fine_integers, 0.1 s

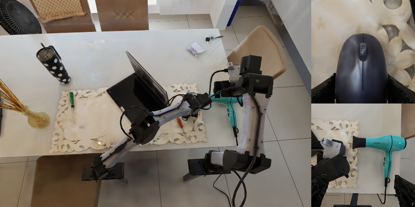R 276 -311 314, 45 0 -89, 2 -100 0, 94. L 313 -186 39, 39 -3 -92, -22 -98 -6, 66. Camera -123 21 996, 45 -3 -89, -5 -100 1
27635,-31081,31365,-30571,-272,-7229,9400,31347,-18556,3938,-30476,3495,-6242,6557

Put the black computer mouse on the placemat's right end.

27631,-31077,31376,-30568,-270,-7233,9400,33955,-19358,3294,-30666,1614,-8087,6226
